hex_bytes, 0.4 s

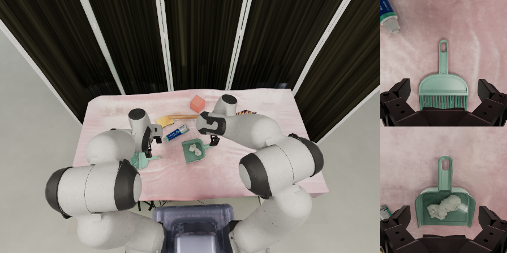R 101 1059 576, -20 98 -5, 21 0 -98, 85. L -221 1065 513, 0 100 0, 13 0 -99, 85. Camera 1200, 0 85 52, 100 0 0

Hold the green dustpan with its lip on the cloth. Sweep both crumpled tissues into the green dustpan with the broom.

done
